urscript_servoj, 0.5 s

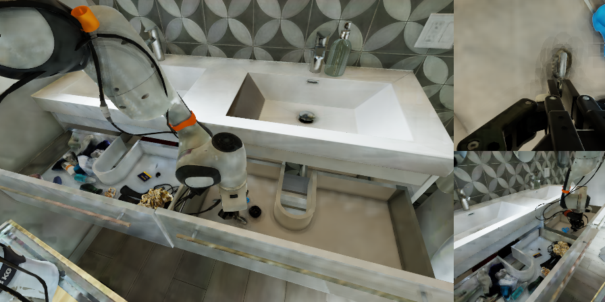R joints -18 49 -11 -119 34 165 43, 452 -304 -240, 1 0 -100, 98 -19 1, 11. Camera 125 -499 450, 60 37 -71, 48 -88 -6
servoj([-0.3087, 0.8497, -0.1967, -2.0685, 0.5936, 2.8810, 0.7556])
rq_move(223)

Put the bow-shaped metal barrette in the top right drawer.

servoj([-0.2677, 0.7834, -0.2404, -2.1087, 0.5609, 2.8371, 0.7621])
rq_move(177)
